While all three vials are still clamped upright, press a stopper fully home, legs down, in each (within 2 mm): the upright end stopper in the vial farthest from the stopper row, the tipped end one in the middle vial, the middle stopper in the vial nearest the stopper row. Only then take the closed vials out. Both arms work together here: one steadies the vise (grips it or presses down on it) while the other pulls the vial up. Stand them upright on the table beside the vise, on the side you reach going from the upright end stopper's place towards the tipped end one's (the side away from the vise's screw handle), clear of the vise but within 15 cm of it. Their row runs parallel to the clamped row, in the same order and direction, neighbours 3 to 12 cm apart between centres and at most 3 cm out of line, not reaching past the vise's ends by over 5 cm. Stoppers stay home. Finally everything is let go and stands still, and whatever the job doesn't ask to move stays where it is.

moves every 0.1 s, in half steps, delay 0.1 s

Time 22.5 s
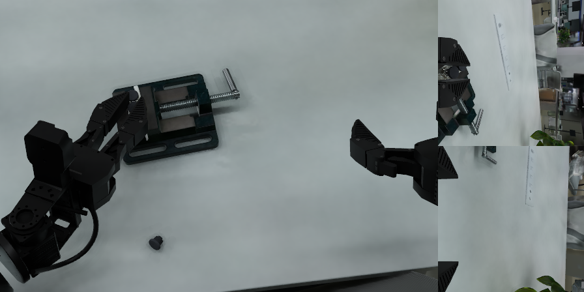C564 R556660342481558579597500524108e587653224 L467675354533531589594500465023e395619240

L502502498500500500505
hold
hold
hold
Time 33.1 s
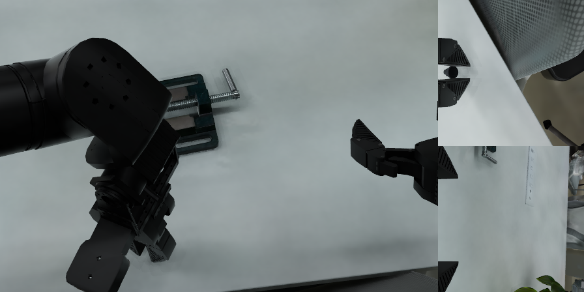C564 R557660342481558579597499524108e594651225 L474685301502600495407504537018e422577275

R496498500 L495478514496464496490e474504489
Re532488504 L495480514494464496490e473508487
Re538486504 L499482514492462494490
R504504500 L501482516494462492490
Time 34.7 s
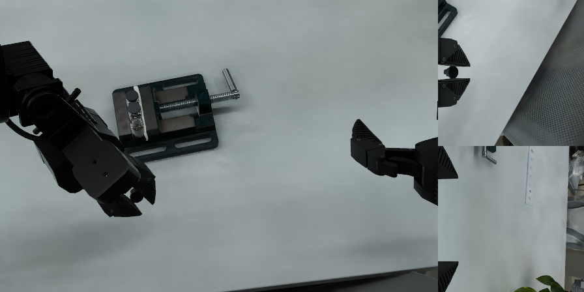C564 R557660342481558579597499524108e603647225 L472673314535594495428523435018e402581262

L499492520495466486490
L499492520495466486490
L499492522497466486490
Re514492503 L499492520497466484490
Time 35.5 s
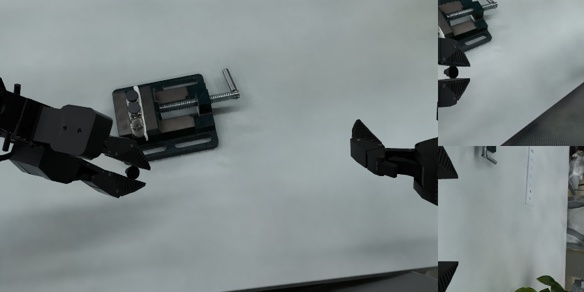C564 R556660342481558579597500524108e605646225 L472671324553584513476529408018e393585252

L497494518499468482490
L499494518499468482490
L499494520499468482490
L499496520499468482490
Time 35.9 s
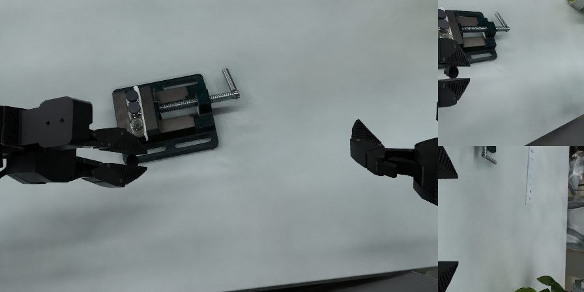C564 R556660342481558579597500524108e605646226 L471669328559576526503530405018e389588247

R480500503498494500460 L497498520499468480490
R460500506498486498460 L497498518501468480490
R439498511498480498460e512486543 L497498516501470482490
R429500511498476498460 L501498512501474484490
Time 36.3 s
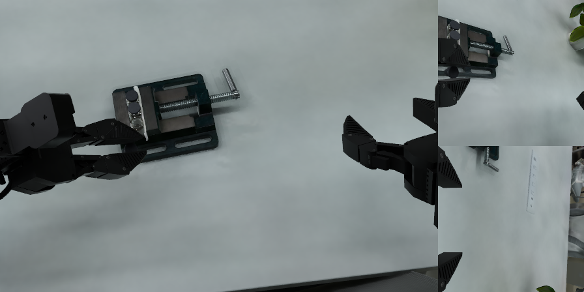C564 R551661342476560576595500530081e605645229 L470669333561567541530528409018e387591242

R441498509498480498460 L499500512501480488490
R441498509498480498460 L500500510501482488490e495522486
R431500511498476498460 L499498514501478486490e495522484
R435502511498476496470 L499500512501478486490
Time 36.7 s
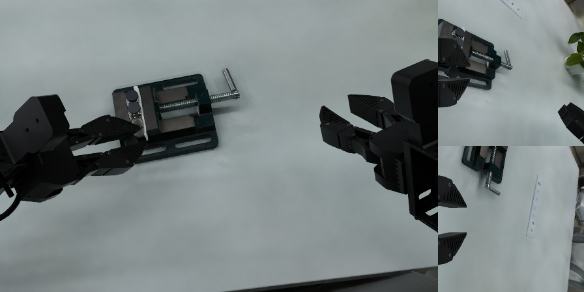C564 R538661343465562570589499545031e606643238 L470668336560561552547525416018e385594239

R435504511498476496483 L500500510503480486490
R431504513498476498494 L499498512503478484490
R433504511498478498500 L500500510501480486490
R435506511498478496500 L501500512503480486490
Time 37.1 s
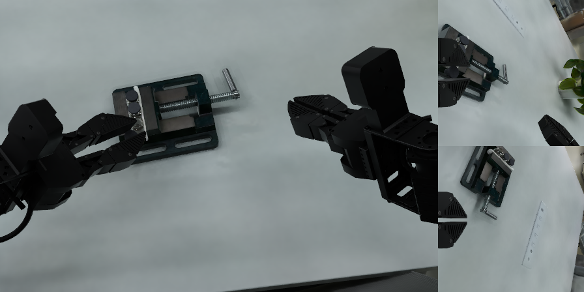C564 R524663345455564562580499560005e604639249 L470669339557554562562521425018e385597237

R429508511498476496500 L499498514505478486490
R433508511498478498500 L500502510503482486490
R433510511498478498500e486474549 L502500510503482486490
R429512511498476498500e480472551 L499500514503478484490
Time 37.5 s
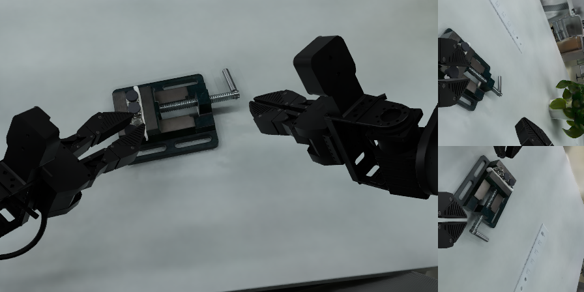C564 R510666347447566552569499572005e601636258 L469668342551547572575516436018e385600237

R435512511498476498500 L503502512503480486490
R443510509498480498500 L504504510503482488490
R450508508500482498500 L502500510503484488490
R458506506500486498500 L502502508503486488490
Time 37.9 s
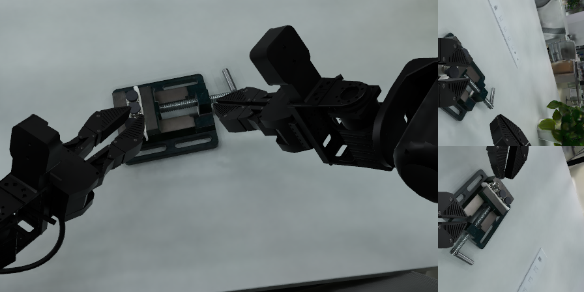C564 R498669348440568542557500582005e597631267 L468669344544541580585510448018e387604237

R466506504500490498500 L502502508502488490490
R470502505500490500500 L502502506502492494490
R476502503498492500500 L500500506502490494490
R482502503500494500500 L500500508502490492490
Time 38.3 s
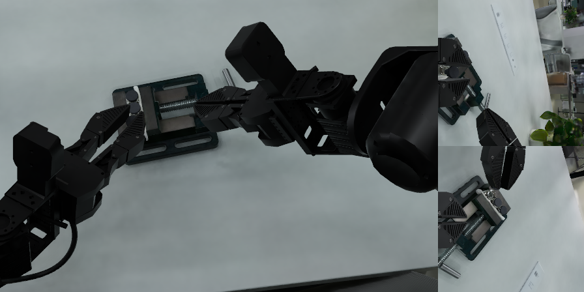C564 R492671349438569537551500586005e594629271 L468669346540537584589506455018e388607238

R482500503500494500500 L502502506502490492490
R484502501500494500500 L498500508502488492490e508522498
R482498503500494500500 L502500506502490492490e508522498
R482500501 L500500508502490492490
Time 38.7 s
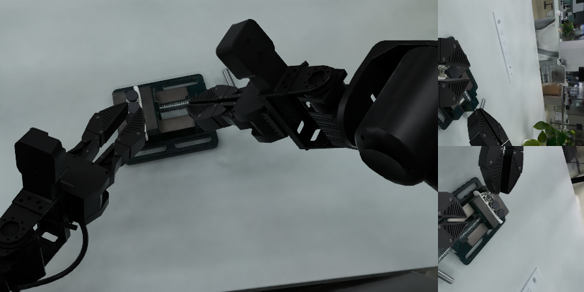C564 R490672349437569534548500588005e592628272 L468669347535533587593502462018e389610238

R488498501 L502500506502494496490
R492496500
R496496502
R496496502
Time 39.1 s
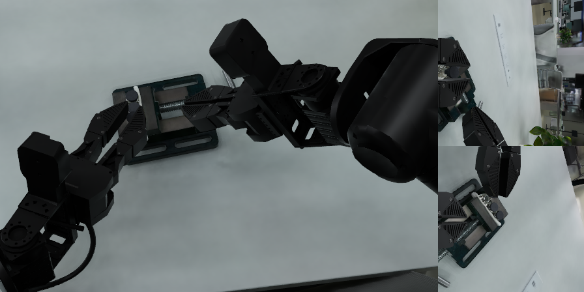C564 R488672349436570533547500588005e591627273 L468669348533532589594500465018e390612238

R496496500
R496496500
R496496500
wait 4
L500504502
L500510502
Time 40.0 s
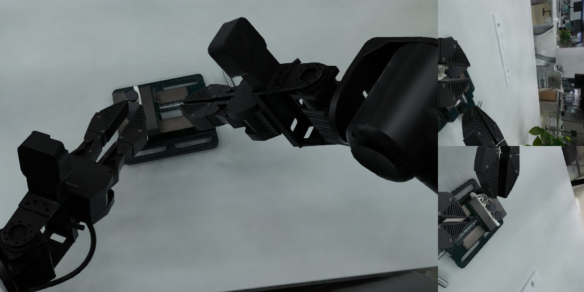C564 R488672350436569534547500588005e591627273 L468669348533531589594500466018e390612238

L500510502
L502510500
L502508500
L502508498
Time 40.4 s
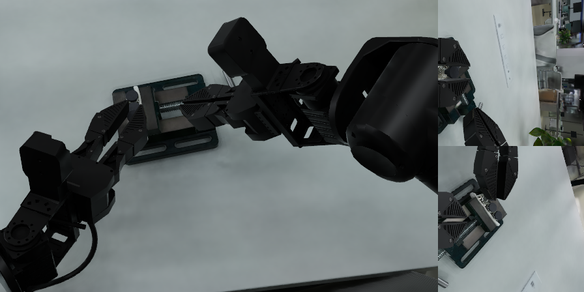C564 R488672349436569533547500589005e591627273 L468671348532531589594500466018e391613239

L500508498
L500508498
L502510500
L502512500
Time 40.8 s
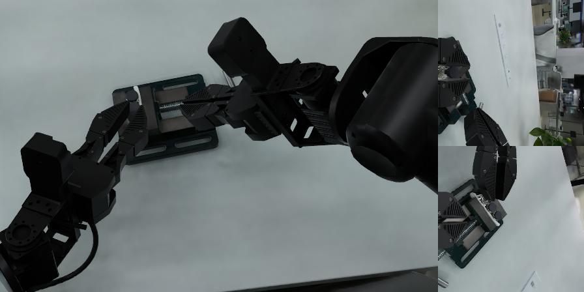C564 R488672349436569533547500589005e591627273 L468671349533531589594500466018e391614239

L500508500
L500504498
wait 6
R492512506 L500506500
R484522509 L500510500
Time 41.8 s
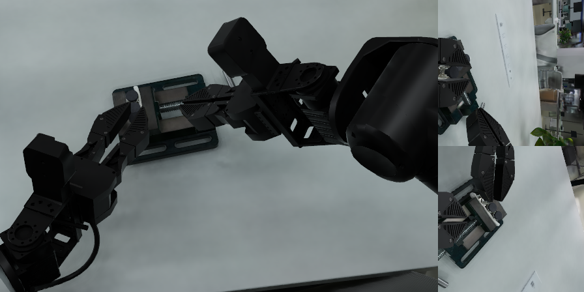C564 R487672350436569534547500589005e590627273 L468673349533531589594500466018e392614239

R482536509 L500514498
R484540509 L498514498
R490532506 L498512498
R494526502 L500512498
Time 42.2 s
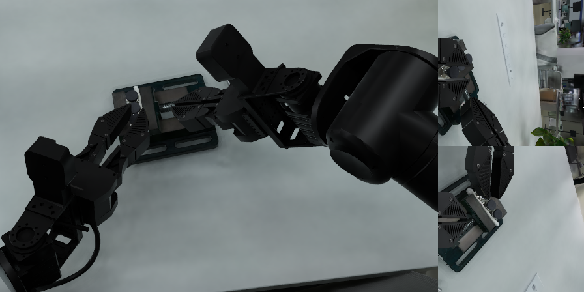C564 R484678352436569534546500589005e587629274 L468674349533531589594500465018e392615240

R496526502 L500512498
R498522498 L498508498
R502518496 L498508498
R504516498 L500508498
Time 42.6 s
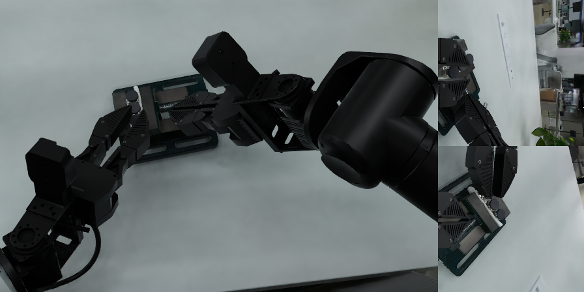C564 R483681352436569534546500589005e585629273 L468675349533531589594500466018e393615240

R506516498 L500508498
R506516496 L500508498
R508516496 L500508498
R508514498 L500508498498500502515
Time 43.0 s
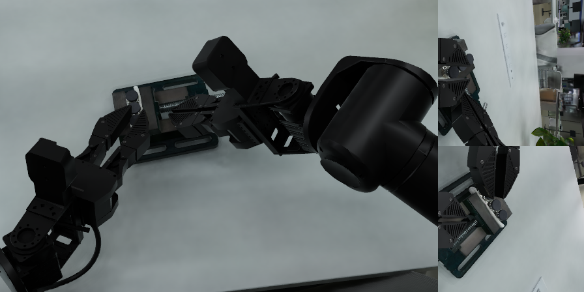C564 R483683352436569534546500589005e585630273 L468675349533531589594500466018e393616240

R508514498 L500508498498500502515
R508514498 L498508496498500502512
R508512498 L500494502502500498505
R508512496 L500492504
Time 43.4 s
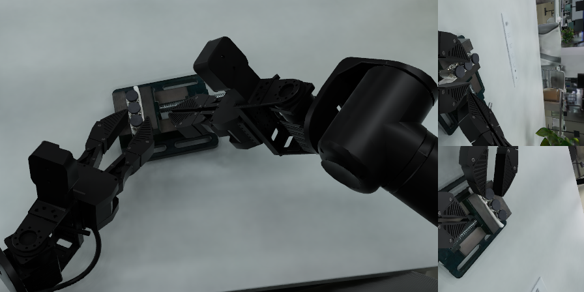C564 R483683352435568534546500589005e586630273 L468677348533532589594500465030e393616240

R508514496 L500496502
R508512496 L502496502
R508512498
R508512498 L500498502490490502500
R508512498 L498502502478478503500
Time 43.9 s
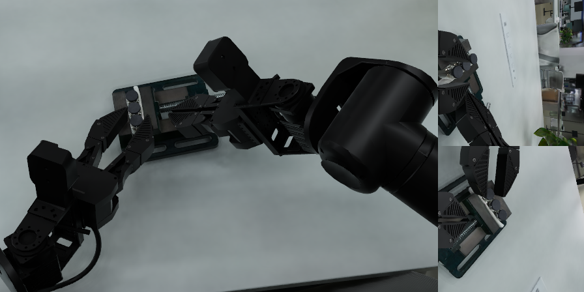C564 R483683352435568534546500589005e586630273 L468677348531533589594500467031e393615240

R508512496 L506494504476476503500
R508512496 L508494504478478503500
R508512498 L508496502478478505500
R508512498 L506496502476476505500
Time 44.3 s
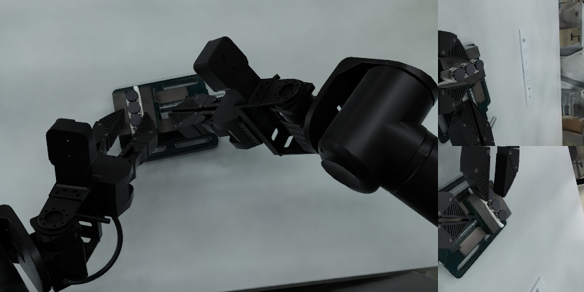C564 R483683352435568534546500589005e586630273 L467678349514550586599498486031e394613244

R508512496 L506496502476476503500
R508512496 L504498504476478503500
R508512498 L504498504486488501500
R508512498 L504496504e506508502
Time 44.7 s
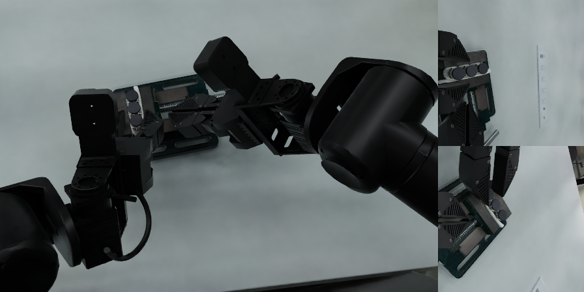C564 R483683352435568534546500589005e586630273 L468678349499564577600499502031e398612250

R508512496 Le500510494
R508512496
R508512498
R508512498 L496502500
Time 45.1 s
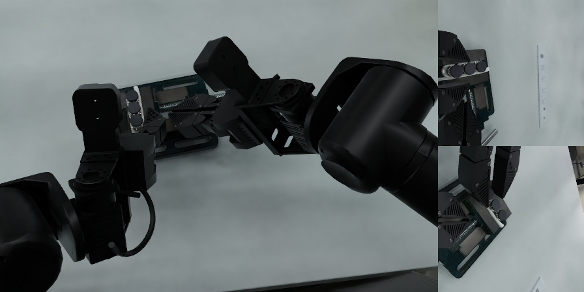C564 R483683352435568534546500589005e586630273 L468678350498565576600499503031e399613250

R508512496
R508512496
R508512496
R508512498
R508512498
R508512496
R508512498
R508512498 L500500500500500500478
R508512498 L500500500500500500478
R508512498 L502498502500500500484
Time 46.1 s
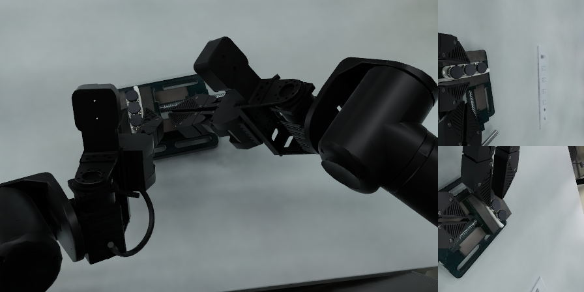C564 R483683352435568534546500589005e586630273 L468678349498565576600499503022e399613250

R508512498 L502494504500500500492
R508512498 L502488506500500500492
R508512498 L502482508502500500492
R508512498 L502474510
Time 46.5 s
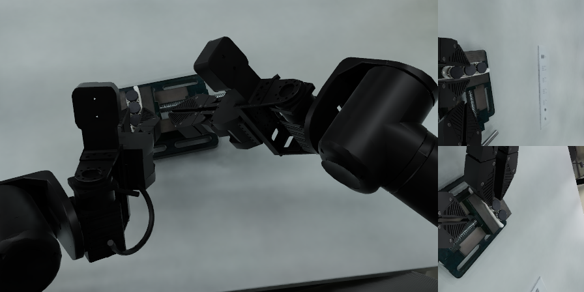C564 R483683352435568534546500589005e586630273 L468677350498565576600500503018e399612251

R508512498 L504468510
R508512498 L503462512
R508512496 L504464510
R508512496 L488462501
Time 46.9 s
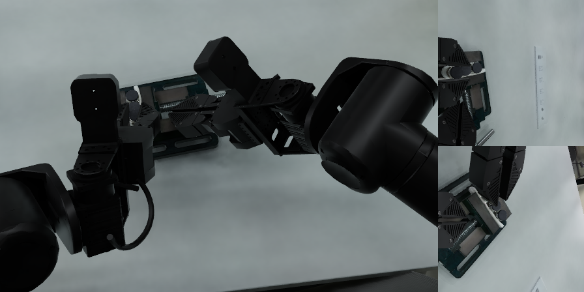C564 R483683352435568534546500589005e586630273 L468674350498565576600500503018e398611251

R508512496 L474460493
R508512496 L455478480
R508512496 L447492469
R508512496 L449500472
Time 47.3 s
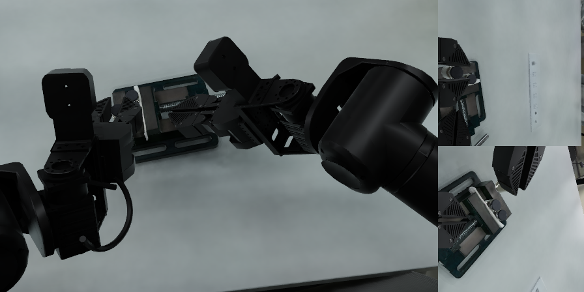C564 R483683352435568534546500589005e586630273 L461668348498564577600500503018e393607246

R508512496 L457522472
R506512496 L461536474
R506512496 L459542472
R508512496 L475528481e489510471
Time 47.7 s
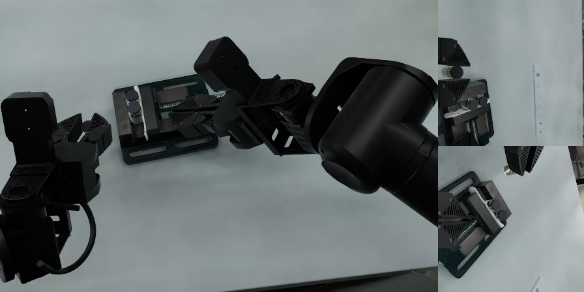C564 R483683352435568534546500589005e586630273 L451672343498564577600500503018e388606238

R508512496 L488528489e499516484
R506512496 L496530496
R506512496 L494530496
R508512496 L500524496
